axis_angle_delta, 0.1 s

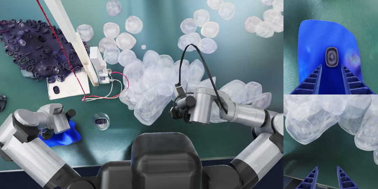R 313 -153 211, 23 14 -96, 26 -96 -8, 38. L 283 540 52, -3 61 -79, 100 5 0, 41. Camera 64 27 1197, 33 -1 -94, -4 -100 0

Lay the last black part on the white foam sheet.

right position: 0.0 0.0 0.0; rotation: -0.22 0.68 0.70 0.1
left position: 0.1 0.5 -0.4; rotation: 0.82 -0.51 -0.28 0.2
